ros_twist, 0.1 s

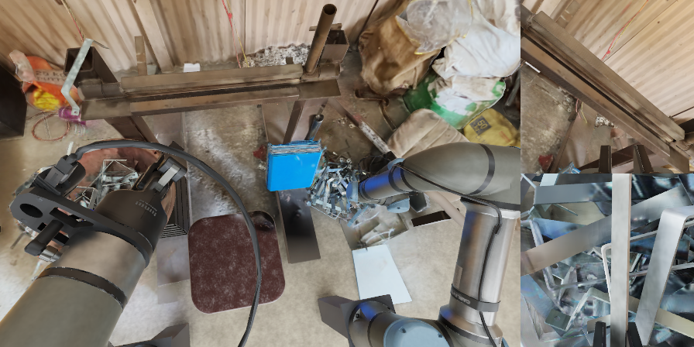R 480 -596 123, 1 1 -100, 100 -1 0, 16. L 406 112 916, 83 -25 -50, 18 -73 66, 19. Camera 228 23 1286, 33 -11 -94, -16 -99 6

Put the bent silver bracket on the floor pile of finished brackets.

right_twist: {linear: {x: 0.000, y: 0.000, z: 0.000}, angular: {x: 0.00, y: 0.00, z: 0.00}}
right_gripper: {position: 0.016}
left_twist: {linear: {x: 0.000, y: 0.000, z: 0.000}, angular: {x: 0.00, y: 0.00, z: 0.00}}
left_gripper: {position: 0.019}
